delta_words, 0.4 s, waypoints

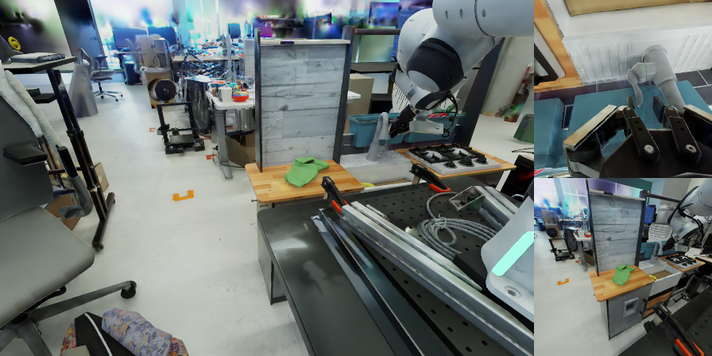R 520 386 1070, -24 81 54, -97 -15 -21, 30. Camera 497, 0 49 87, 100 0 0

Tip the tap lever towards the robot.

R right 1 down 15 away 8 cw 1 tipright 1 close 1
